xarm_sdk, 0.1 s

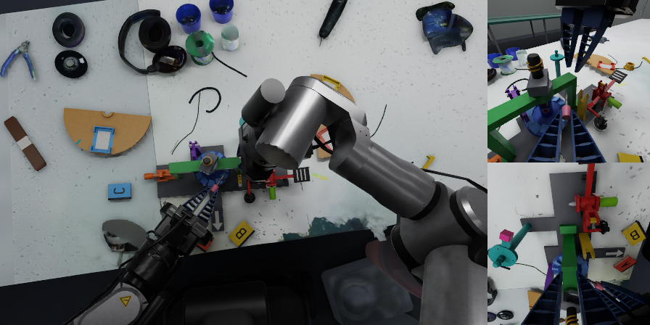R 369 -63 140, 1 27 -96, -100 2 0, 19. L 308 7 108, 73 -63 -28, -65 -76 0, 11. Camera 241 -57 859, 17 -2 -99, -11 -99 0
right.set_servo_cartesian([368.6, -63.2, 139.7, -179.7, 15.9, -91.2])
right.set_gripper_position(156)
left.set_servo_cartesian([307.7, 7.0, 108.3, 179.4, -73.9, -40.2])
left.set_gripper_position(91)

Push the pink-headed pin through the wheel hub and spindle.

right.set_servo_cartesian([368.5, -63.3, 139.5, -179.7, 15.8, -91.2])
right.set_gripper_position(147)
left.set_servo_cartesian([314.0, 44.1, 79.2, 180.2, -70.6, -33.6])
left.set_gripper_position(0)
